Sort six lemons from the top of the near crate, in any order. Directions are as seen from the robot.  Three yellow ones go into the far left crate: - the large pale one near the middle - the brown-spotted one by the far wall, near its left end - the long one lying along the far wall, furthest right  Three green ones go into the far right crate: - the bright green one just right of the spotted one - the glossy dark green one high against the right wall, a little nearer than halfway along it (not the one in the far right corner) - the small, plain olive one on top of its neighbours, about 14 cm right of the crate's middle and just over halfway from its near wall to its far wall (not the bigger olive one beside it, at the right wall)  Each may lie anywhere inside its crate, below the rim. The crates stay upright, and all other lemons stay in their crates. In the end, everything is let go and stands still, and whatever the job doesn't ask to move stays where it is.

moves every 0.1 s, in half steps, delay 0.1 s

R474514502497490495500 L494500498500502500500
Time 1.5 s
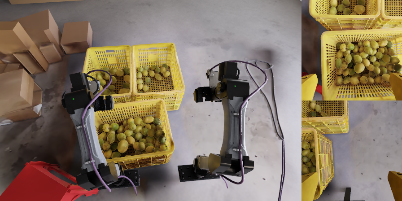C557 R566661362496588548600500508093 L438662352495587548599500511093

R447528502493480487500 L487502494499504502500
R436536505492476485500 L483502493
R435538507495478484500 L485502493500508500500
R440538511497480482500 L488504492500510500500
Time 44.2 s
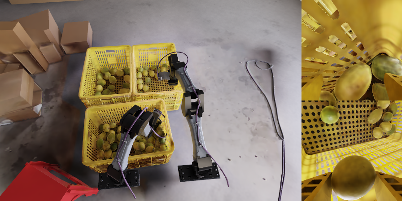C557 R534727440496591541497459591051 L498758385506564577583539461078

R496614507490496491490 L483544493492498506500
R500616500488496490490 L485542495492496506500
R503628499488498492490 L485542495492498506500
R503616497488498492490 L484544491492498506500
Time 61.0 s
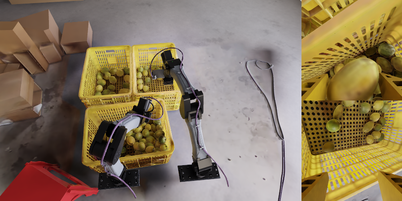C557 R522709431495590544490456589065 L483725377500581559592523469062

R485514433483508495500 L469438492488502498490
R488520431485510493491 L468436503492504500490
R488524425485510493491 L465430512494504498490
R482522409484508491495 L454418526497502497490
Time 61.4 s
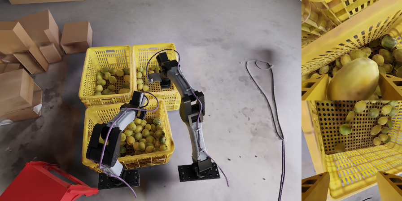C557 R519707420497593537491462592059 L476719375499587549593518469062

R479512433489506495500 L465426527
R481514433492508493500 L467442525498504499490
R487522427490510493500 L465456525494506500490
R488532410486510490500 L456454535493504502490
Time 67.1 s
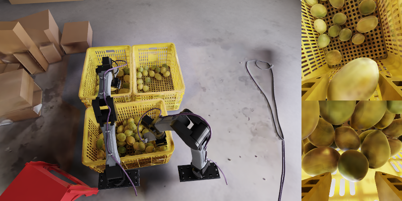C557 R514750341514599509481494598056 L433720425489594533597517485062

R495504509500502500500 L487572536503486505490
R495504509500502500500 L490578526500488506490
R497504510499502497500 L490578520498490506490
R495504511 L489578515498494508490
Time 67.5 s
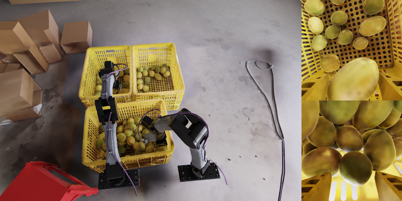C557 R515751341516598508481495598056 L431734429486594531598518490062

R494502513 L491578510496496507490
R494500513500502500500 L491578501493498508490
R494500513 L489582495491500510490
R496502513499504497500 L489584488489502509490
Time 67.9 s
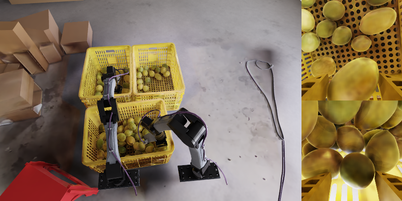C557 R515753341517598507480496598056 L430748429485595527598518490062

R496502511 L490576486489502509490
R497500510 L490552491491502508490
R498498508 L491546489491504508490
R500498508 L491538489493504508490
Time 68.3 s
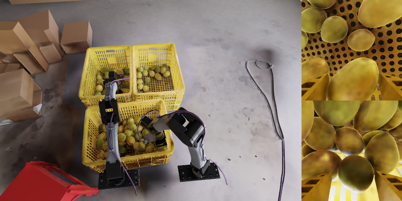C557 R514753341517598507480497598056 L430760427484596522598519489062

R500500508 L491534487491504508490
R500500508 L491536487491504508490
R500500508 L493540481489504507490
R500500508 L494536479489504507490
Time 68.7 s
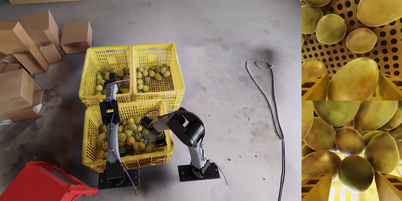C557 R514754341517598507480497598056 L430764427484596521597519487062

R500502508 L495526484492502506490
R500502506499502497500 L495526484492502506490
R501500504 L494532479490502505490
L494538477490502505490
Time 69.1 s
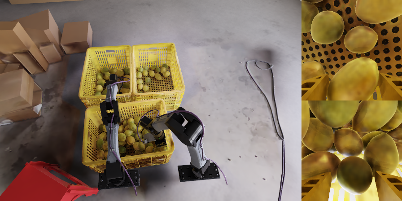C557 R514754342518598507480497598056 L430766427483596521597520486062

R504498501 L496534480490502505490
L496530480490502505490
L496526480490502505490
L496518484492502506490
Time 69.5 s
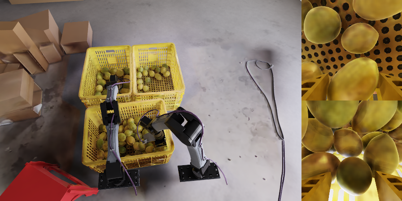C557 R514754342518598507480497598056 L430769426484597519597520485062

L496510486494502506490
L495510488494502506490
L496510486494500505490
L495508488495500503490
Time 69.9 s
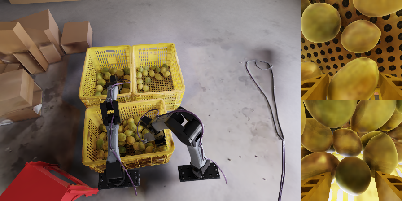C557 R514754342518598506481497598056 L429769426482597518596521484062

L497508489
L499500496
L501500496
L501500496
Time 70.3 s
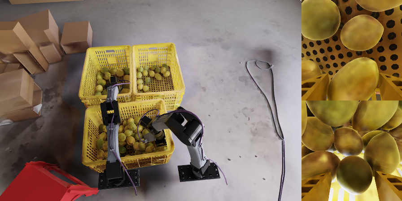C557 R514754342519598506481498598056 L429771424481597517596522483062

hold
L501492504
L500490506
L501490504
L500490506
L501490504
L500490506
L500490506
L500490506
L500490506
L501492504
L500490506
L501492504
L499492504
R497500501500500500465 L499492504502500501515
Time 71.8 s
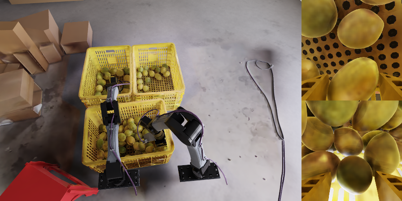C557 R514754342519598506481498598056 L429772423481597515596521483061

R497500501500500500465 L501492504502500501515
R501500496498500499474 L501492504502500501512
R503502497498500499476 L499492504
R503502499498500499477 L499492504
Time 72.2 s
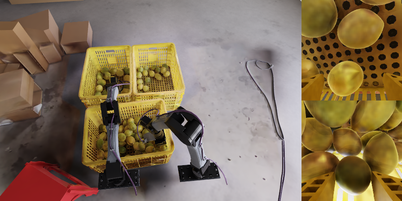C557 R514754342518598506481498598045 L429772423481597515596521483075

R501502498500500500477 L499492504
L499492504
L499494504
R501498498 L500468508505494497500
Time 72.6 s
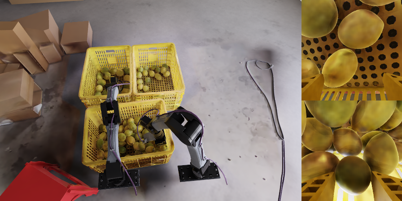C557 R514754342518598506481498598045 L429771424481597516596521483075

R501496496 L498444514509488497500
R498486493503498503490 L499418518514484494500
R497476491506496506490 L501404517517480493500
R493466489508494509490 L503408509516478490500
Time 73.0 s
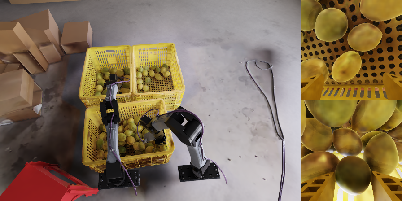C557 R514754342518598506481498598045 L428762427480596522597523488075

R485436487511502512490 L505410497515474486500
R475414486514508515490 L507412492514472481500
R465392500516518517490 L508408481517472478500
R457380518516528517490 L505396478520472477500
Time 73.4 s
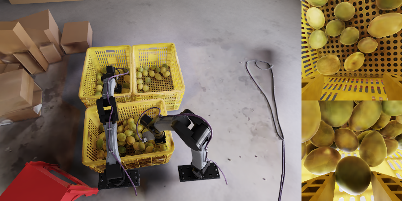C557 R512745341513599511483492598045 L428741430479593531598521501075

R456378549515534519490 L505396458520474477500
R458378567517536520490 L502396453524478478500
R479386575515536519490 L505416428521482479500
R496392587513536519490 L508428419523486480500
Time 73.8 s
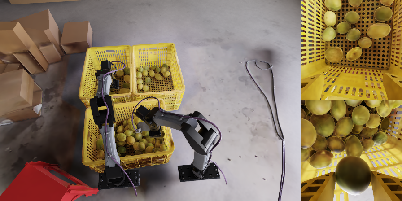C557 R504728349505599516497484599045 L428720421481591538598514514075

R506408583512532516490 L508458419520490481500
R508422576510526514490 L508478427520492483500
R507438567509522513490 L507492437519494485500
R503464543506516508490 L507508464512496487500
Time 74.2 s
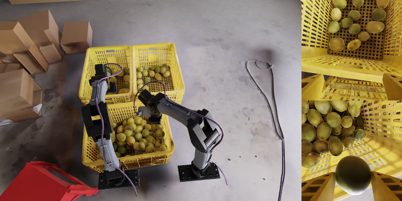C557 R505714363501598522514478597045 L429708405483588545598508520075

R506474548506516508490 L507514463512496487491
R509480553504516508490 L507518452514496488491
R514472571507518511490 L508524425515496486495
R506474561509514511490 L505514451512498487500
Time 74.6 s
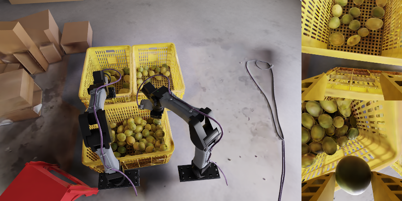C557 R508710369500598522522478595045 L429708395485586549597505522067

R508476557510512509490 L504516461516498488500
R507480559508512509490 L507528458518498489500
R513480573509514511490 L510548432514498488500
R509484559508510509490 L508536454512498489500
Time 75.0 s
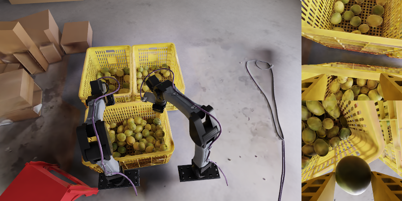C557 R512707377499597524530477593045 L429709384485583553597502524067

R512486556508508509490 L505536470515498492500
R510486557508508509490 L503548470517498493500
R516484572509510511490 L505570449513496491500
R511486560510508507490 L504554466511498493500
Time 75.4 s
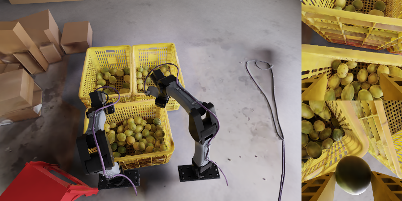C557 R516705385498597525538478590045 L429714374485581557596500527067

R512488556510506507490 L501552482514498494500
R510488555510506507490 L500558487516498496500
R517488568512508510490 L498580472514496496500
R511488558510506507490 L501562482510498495500
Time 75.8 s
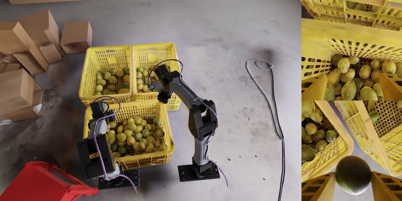C557 R520704391497596526544478587045 L429723367483579559596499529067

R511490558510504507490 L497560491513496498500
R509490559512504508490 L495568496515496498500
R515490567512506510490 L495596482509494497500
R512492556510504507490 L497584482504496495500
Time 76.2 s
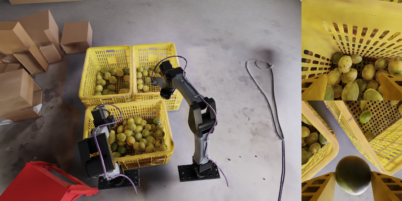C557 R524704398496596527549478585045 L428732364480576562595499531067

R512492556512504508490 L492576491508494496500
R512492556512504508490 L485572502513492500500
R515492561512506508490 L485588493511492499500
R512490556513504506490 L491574489509494499500
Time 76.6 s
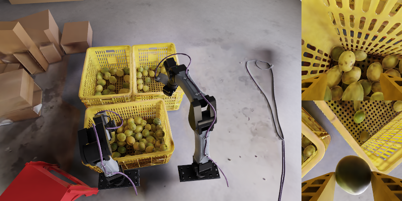C557 R528704403495596529553478582045 L426744362478576562594499534067

R508492549513504506490 L489552503513494500500
R503492543513502506490 L485538516516494501500
R501490544513502506490 L488544513515494500500
R502490547513502506490 L487542509511494499500
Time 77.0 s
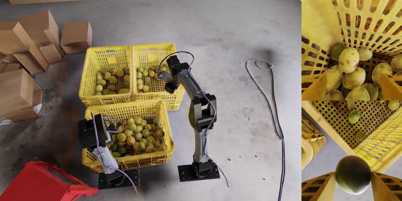C557 R530704407494595530556478580045 L424752362476574563593499536067

R501490544513502506490 L489532509511494499500
R498492539511500505490 L488526511511494499500
R498492535511500505490 L489526509509496499500
R498492535511500505490 L489528507507496498500
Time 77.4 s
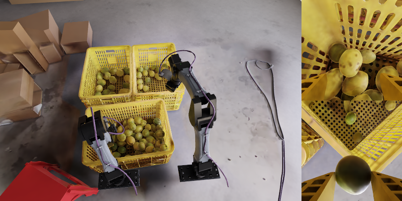C557 R532704410494595531558478579044 L423756364475571566593499537067

R500492534511500504490 L491530503505496497500
R500492535511500504490 L493530502505496497500
R498492533511500504490 L498528499
R495492530511500504490 L499524496
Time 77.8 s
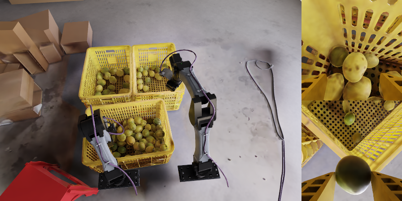C557 R533704411493595531558478578044 L421758365474569567593499538067

R494492527510498503490 L500520494
R494492527510498503490 L500520492
R494492527511498504490 L501522490499496496500
R495494524510498503490 L503524490497496495500
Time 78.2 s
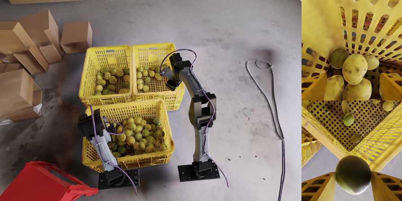C557 R533704412493595532559478578044 L421758366473568568592498538067

R495494522510498503490 L503520490497498495500
R496494520508500502490 L502512494
R497494516508500502490 L501504498
R496496511
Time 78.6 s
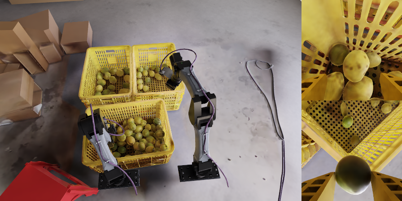C557 R532704414492594534558477578044 L421760365473569567592497540067

R498496506 L504502499
L504502499
L503504499
R501500496 L503502499
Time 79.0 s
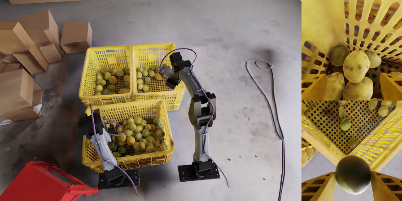C557 R532703415491593536558475577044 L421760365473569567592497540067

R501500496 L503502499
R501500496
R501500496
R501500496
R501500496
R501500496
R501502496
R501502496
R501500496
R501500496
R501500496
R494516521501498498490 L501504503
R487528548503494497490 L501506504
R481542574507492498490 L500508508
R482538564505492497490 L500508506
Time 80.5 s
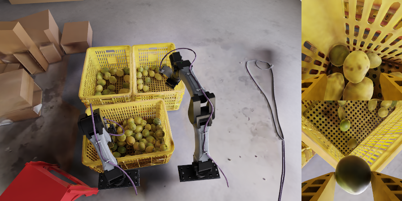C557 R531705418491593537558475578044 L421760365473569567592497540067

R483542562507492498490 L501512504
R481536569511490499490 L501512504
R476536585515488500490 L502516507498502499500
R481532569513490500490 L503512505
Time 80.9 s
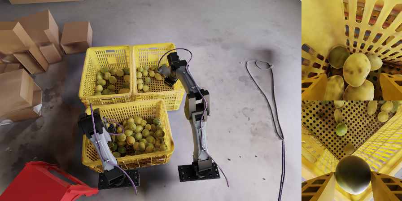C557 R529712427491592537554473579044 L420761366473569567592497540067

R481544561511490499490 L503512505
R482552559511490499490 L505510506
R478558573513490498490 L503510509
R482548557511492499490 L504508508
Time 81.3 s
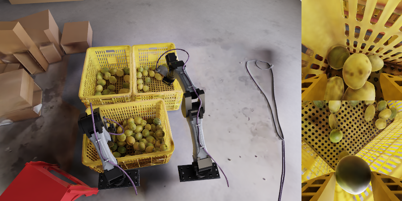C557 R527720435490591540551470581044 L420762367473569567592497540067

R483558547509492499490 L504508508
R484564537507490498490 L506510508
R481572547509488499490 L506510508
R483558541509490499490 L506508508
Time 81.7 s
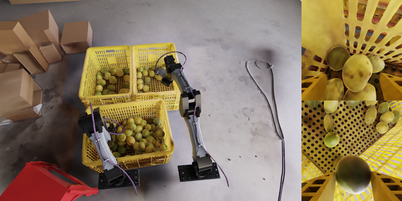C557 R526729441489591541548468582044 L420763367473569567592497540067

R486566531507490498490 L506506508
R489572522503492499490 L506506508
R489582524504490499490 L505508510
R490574518503492499490 L504508508
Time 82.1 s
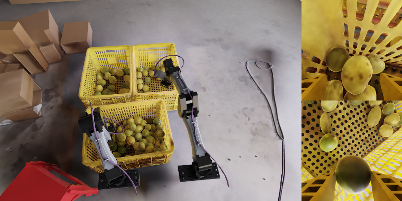C557 R525739444489590541544467584044 L420764368473569567592497540067

R495582511498492499490 L504508508
R498582508497492501490 L506506508
R499588510499492502490 L504506508
R501570509 L505506506
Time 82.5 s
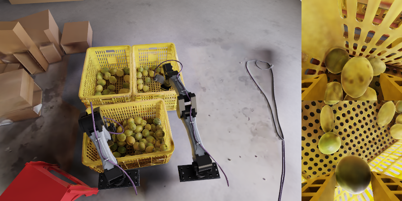C557 R524751444488592538541469586044 L419764369473569567592497540067

R502564507499494502490 L506506506
R501560504 L505506506
R502564501497494501490 L504506508
R502560501 L505506506
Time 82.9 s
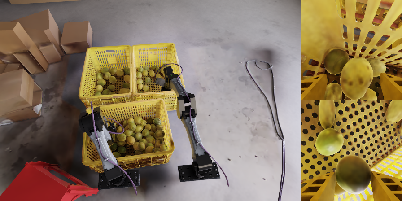C557 R526759444487592537539471587044 L420765369474569567592497539067

R499550502 L503502505
R499540504 L501500504
R499536504501496503490 L501500504
R501542498 L501500504
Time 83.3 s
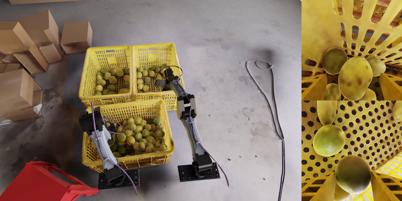C557 R526764444486592536538471588044 L420766370474570567592497539067

R501544496 L501500504
R502548494496498501490 L500500506
R500552492494498500490 L498498506
R499548491494498500490 L499498504
